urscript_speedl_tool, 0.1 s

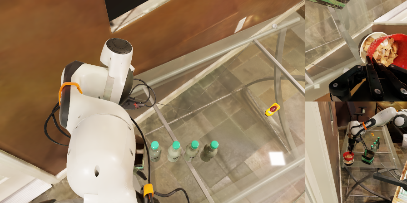R -190 827 411, -28 96 -4, -95 -28 -12, 5. Camera 958, 0 89 45, 100 1 0

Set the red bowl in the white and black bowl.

speedl(in_tool([0.001, 0.006, 0.001, 0.01, 0.01, -0.02]), a=5)
rq_move(254)
